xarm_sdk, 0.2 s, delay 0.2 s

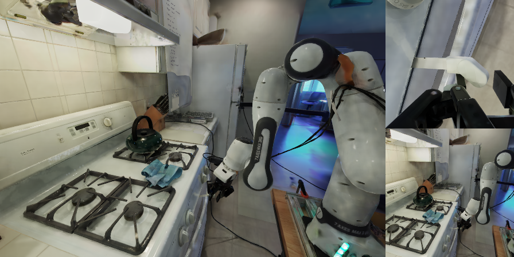R 429 -83 -119, 31 2 -95, -88 -38 -29, 34. Camera 358 522 451, 29 -90 -33, -95 -32 4
arm.set_servo_cartesian([428.6, -83.0, -118.7, -163.0, -5.8, -68.5])
arm.set_gripper_position(336)

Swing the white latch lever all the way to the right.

arm.set_servo_cartesian([453.7, -131.7, -121.1, -165.0, -9.7, -55.8])
